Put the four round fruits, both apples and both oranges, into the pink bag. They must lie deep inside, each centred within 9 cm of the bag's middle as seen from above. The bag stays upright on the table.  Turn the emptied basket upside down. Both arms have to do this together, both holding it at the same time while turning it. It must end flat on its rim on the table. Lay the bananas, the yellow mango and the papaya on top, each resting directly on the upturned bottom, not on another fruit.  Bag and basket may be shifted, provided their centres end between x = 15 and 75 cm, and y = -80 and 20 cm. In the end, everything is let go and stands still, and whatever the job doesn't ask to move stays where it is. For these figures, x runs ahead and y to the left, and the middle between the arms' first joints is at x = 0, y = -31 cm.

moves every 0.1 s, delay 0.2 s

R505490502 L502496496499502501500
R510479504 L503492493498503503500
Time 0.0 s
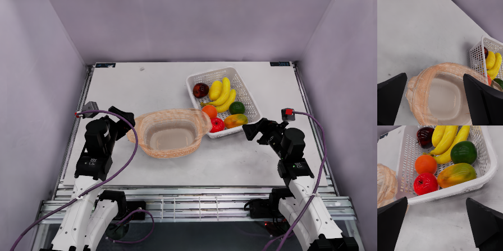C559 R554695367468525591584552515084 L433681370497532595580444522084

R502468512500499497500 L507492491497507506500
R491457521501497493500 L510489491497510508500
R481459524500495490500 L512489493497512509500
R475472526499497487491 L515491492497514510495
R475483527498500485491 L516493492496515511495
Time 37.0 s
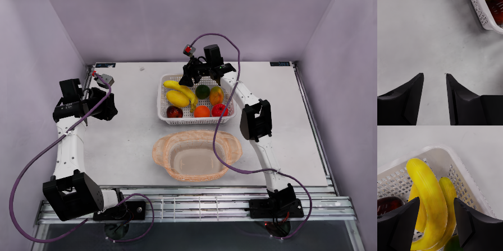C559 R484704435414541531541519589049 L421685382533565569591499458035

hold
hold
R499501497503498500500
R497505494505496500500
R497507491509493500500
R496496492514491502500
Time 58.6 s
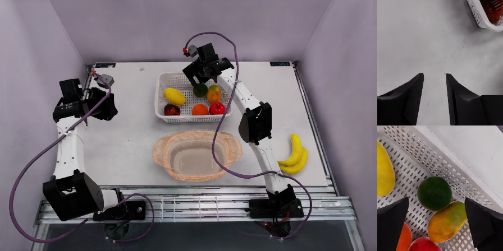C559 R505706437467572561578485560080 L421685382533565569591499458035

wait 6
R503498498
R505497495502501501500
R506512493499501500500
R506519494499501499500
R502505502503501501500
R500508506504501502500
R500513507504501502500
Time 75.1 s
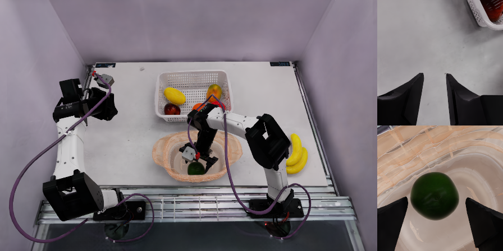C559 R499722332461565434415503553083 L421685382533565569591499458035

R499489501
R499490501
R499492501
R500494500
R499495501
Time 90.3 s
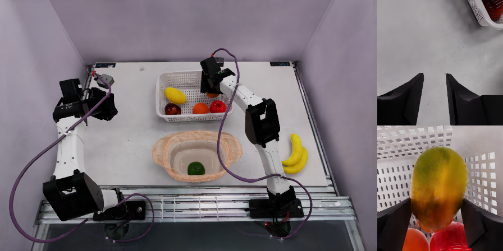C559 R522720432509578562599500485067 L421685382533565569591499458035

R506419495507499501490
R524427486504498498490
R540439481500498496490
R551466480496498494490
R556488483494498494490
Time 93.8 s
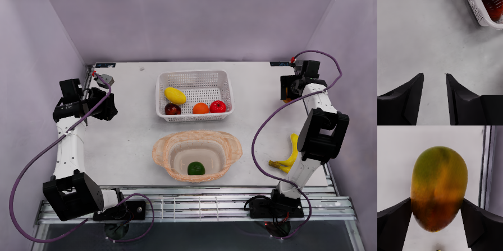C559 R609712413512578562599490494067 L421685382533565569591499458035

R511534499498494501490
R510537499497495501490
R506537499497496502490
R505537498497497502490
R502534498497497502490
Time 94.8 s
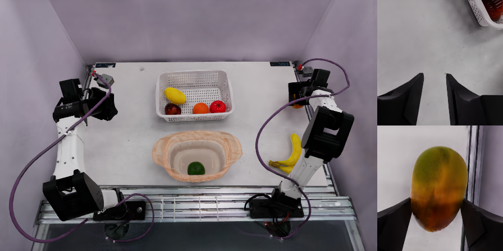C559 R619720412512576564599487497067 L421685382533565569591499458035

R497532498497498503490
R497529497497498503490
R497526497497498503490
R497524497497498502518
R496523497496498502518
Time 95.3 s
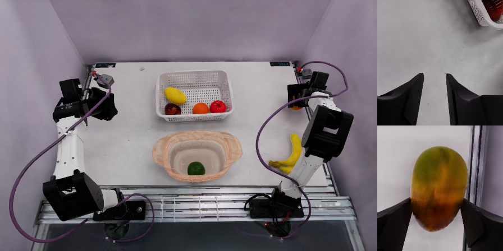C559 R619723412512576564599488497067 L421685382533565569591499458035

R496523497496498502517
R496524496496498503500
R496522496496498503500
R496515496497499502500
R496507498
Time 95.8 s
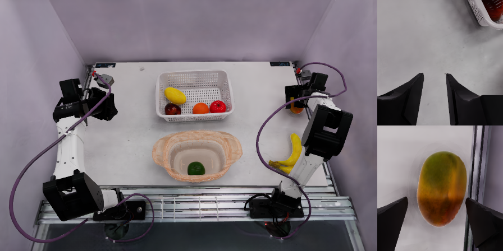C559 R619726412511577563599488498083 L421685382533565569591499458035

R495505498
R495504498
R495504498
R495504498
R496503498
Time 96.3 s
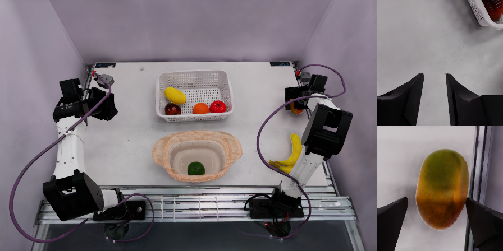C559 R620728412510577563599488498083 L421685382533565569591499458035

R498500499
R499498499
hold
hold
R500498499
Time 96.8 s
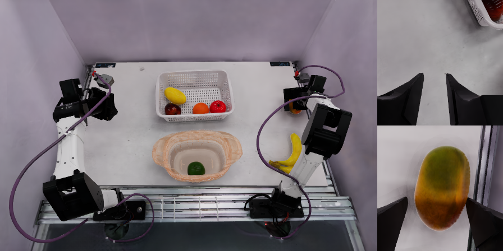C559 R619730412509578562599489499083 L421685382533565569591499458035

R501497500
R502497501
R503496502
R503497501
R503497501
R503497502
R503497502
R502497502
R502497501
R502497501
R502497502
R502497501
R502497501
R502497502
R501497502
R501486504 L510502503498501500500
R500476506 L521504506497501499500
R496462504502498500500 L533507510495502499508
R492452500503496501500 L540509514494501499508
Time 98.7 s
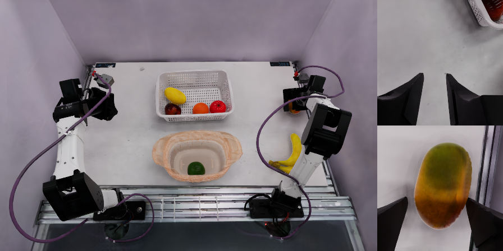C559 R618730411508579561600490499083 L422685382533565568590498457035

R488451494502494502500 L536508516494499499506
R480452487503492503500 L534505519495498500507
R473456483503489504500 L534502520496497500507
R467461476502487505500 L537502521496498500505
R472475479501489504500 L527501517498497500500
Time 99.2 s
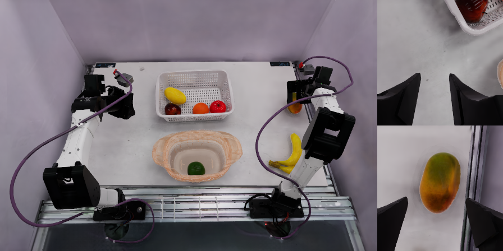C559 R617714411507576565600490500083 L437690385538571559588492452046

R468485475499488504500 L526501517497497500507
R464491472499487505500 L528501517497497500507
R459490467499486505500 L536501520497498500505
R466489474500488505500 L530503515497498500500
R466484476501487504500 L531505514496498500506
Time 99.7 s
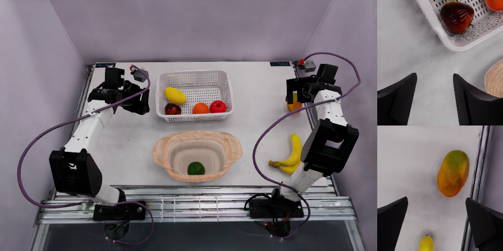C559 R608703404499573568599493509083 L450693390539575554587489452055

R466485476501487504500 L531504515496498499506
R460488469500486505500 L537503518496498499505
R467492474499488505500 L529504512496499500500
R467489475500488505500 L531505510495499500507
R466489474500487505500 L531505511494498500507
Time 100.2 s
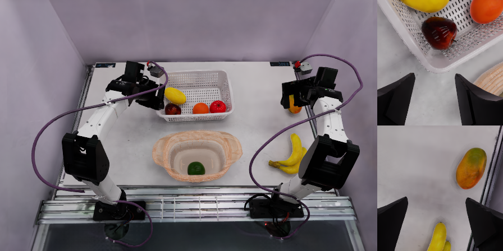C559 R598694396490570571598495519083 L464695395542577548586485450061

R460489469500486505500 L538506514494499500505
R466492474499487504500 L528507510494499500500
R470492477500488504500 L530509506493499501506
R472496479499489504500 L531508507493499501506
R470496477498489505500 L538506512493499500505
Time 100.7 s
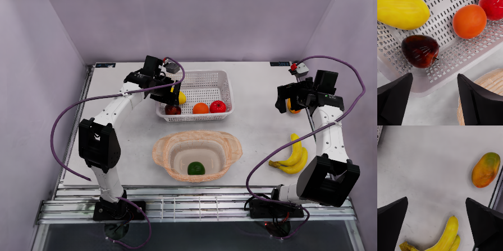C559 R588686388481566573596497528083 L478698399544580542584481449068

R475498480498490504500 L529507508494499501500
R482501486498492503500 L530511504493500501507
R489507491497494503500 L528510503492500501507
R491510494496495502500 L531507507494500501505
R491510494497495502500 L529508506493500501500
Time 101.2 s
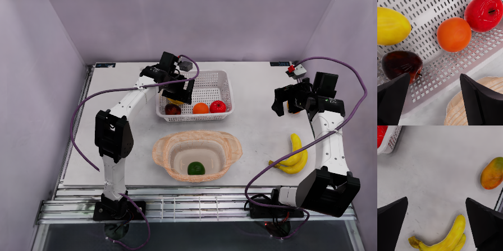C559 R582682383475564572594498534083 L490701403545582536583477450077

R492509495497495502500 L524510500493500501505
R493508495497496502500 L519508498493500501505
R495505497498497501500 L514506497494499501500
R497503499 L512504497495500501500
R499503500 L511504496495500501500
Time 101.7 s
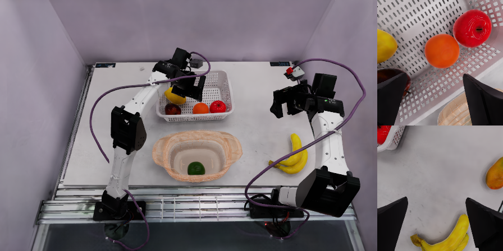C559 R580684382472565570593501537083 L500703407545583532583474450083

R500502500 L511504496496500501500
R501502501 L511505496496500501500
R501502501 L511506496496501501500
R501502501 L509505496496501501500
L506505495496500501500
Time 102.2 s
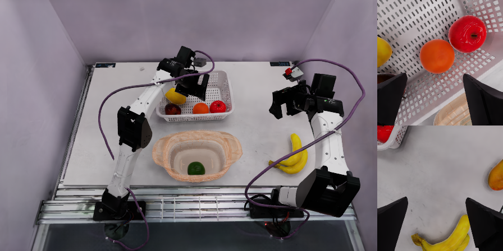C559 R580684381470566569592501539083 L504703409545584530583473451084

L503504493496500501500
L502503492497500501500
L503501494
L504501495
L503501495
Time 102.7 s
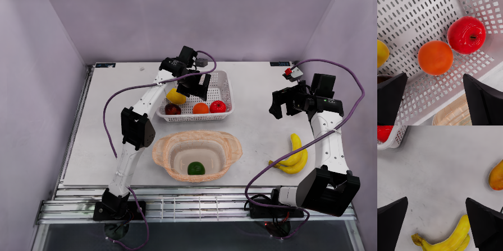C559 R580685381470566569592501539083 L505704409545585529583473451084

L502501497
hold
hold
hold
L497496500501500499500
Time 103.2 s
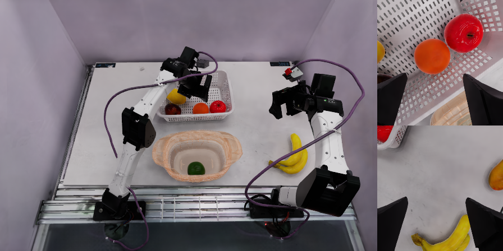C559 R580685381470566569592501539083 L506704407545585528583472451084

L495490500503500497500
L495505496500497499500
L498512493498494500500
L503512496499491500500
L505514500499489500500
L506515502499489501500
L507517502499490502500
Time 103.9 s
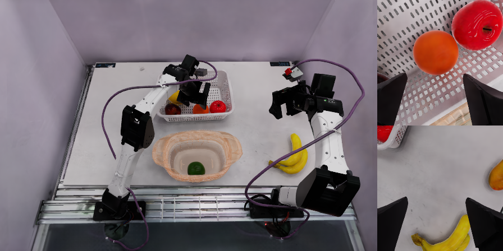C559 R580685381470566569592501539083 L505715403540589521586471458084

L507520503500493502500
L506528502500495503500
L504532501500497503500
L503531501500497503500
L502523504501498502500
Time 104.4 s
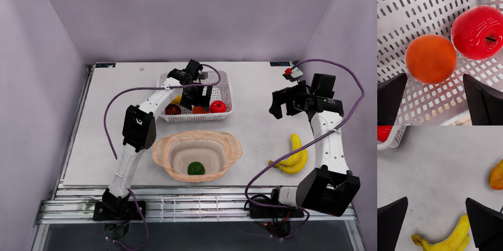C559 R580685382470566569592501538083 L508720402538590522589470466084

L502516506501498502500
L502512506
L501509506
L501506506
L501503505503500501500
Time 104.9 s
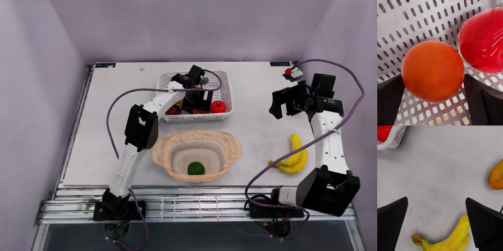C559 R580685382470566569592501538083 L509728402536591520590471468084

L501501504503500501460
L500501504503500501460
L500501504503499502460
L500501504502499501460
L500501504502499501460
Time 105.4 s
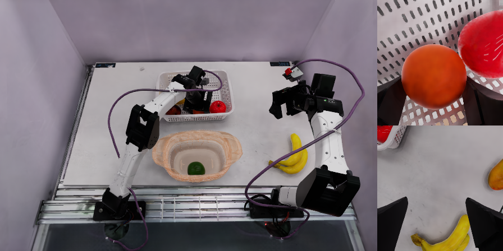C559 R580685382470566569592501538083 L509729402536591520590471468073

L500501504502500501460
L500492507
L501483510
L499477509
L495475502
